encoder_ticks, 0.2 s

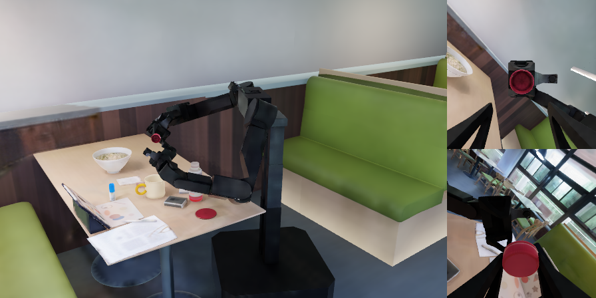R joints -69 19 73 -84 -28 23 -8, 588 130 290, 11 99 -4, 76 -6 65, 40. L joints 25 -31 -10 83 126 -26 -66, 574 202 266, 22 -93 31, -63 10 77, 66. Torso joints 100. Base. Camera 520 1923 879, -13 -93 -34, -99 13 0
1264,2266,2883,1093,1729,2313,1952,40,2328,1696,1932,2998,3482,1751,1302,66,100,0,0,2048

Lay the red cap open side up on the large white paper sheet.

1264,2266,2883,1093,1729,2313,1952,26,2328,1696,1932,2997,3483,1750,1302,68,100,7,0,2038
